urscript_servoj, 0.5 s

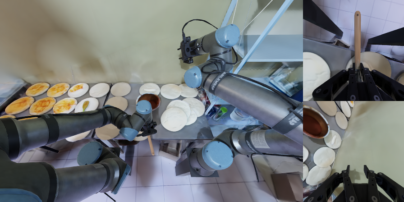R joints -59 -72 -118 -27 84 -87, 534 -172 444, 74 34 -57, 52 24 82, 50. L joints -121 -77 -147 -43 90 134, 186 41 58, 1 -1 -100, -26 96 -1, 20. Camera -111 1 771, 62 1 -78, 1 -100 -1
servoj([-1.0262, -1.2497, -2.0597, -0.4649, 1.4622, -1.5112]) # right
rq_move(109) # right
servoj([-2.1049, -1.3510, -2.5676, -0.7574, 1.5783, 2.3354]) # left
rq_move(198) # left

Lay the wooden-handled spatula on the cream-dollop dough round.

rq_move(111) # right
servoj([-2.0498, -1.2936, -2.5906, -0.7937, 1.5838, 2.3016]) # left
rq_move(255) # left
